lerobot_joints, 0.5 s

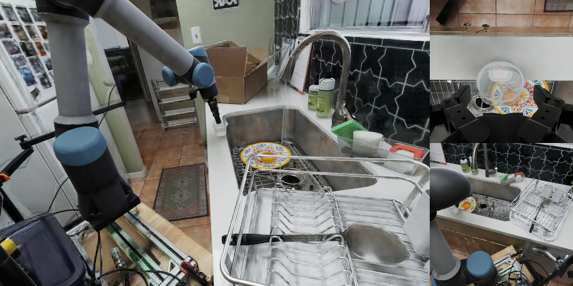R joints -191 -74 119 -144 -95 214, 538 9 327, 12 -12 -98, 71 71 0, 85. Camera -121 -622 692, 62 63 -47, 66 -74 -13
{"j1.pos": -190.8, "j2.pos": -74.3, "j3.pos": 119.3, "j4.pos": -143.6, "j5.pos": -95.4, "j6.pos": 213.7, "grip.pos": 100}

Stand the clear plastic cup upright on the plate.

{"j1.pos": -191.2, "j2.pos": -70.0, "j3.pos": 120.4, "j4.pos": -148.8, "j5.pos": -95.4, "j6.pos": 213.3, "grip.pos": 100}
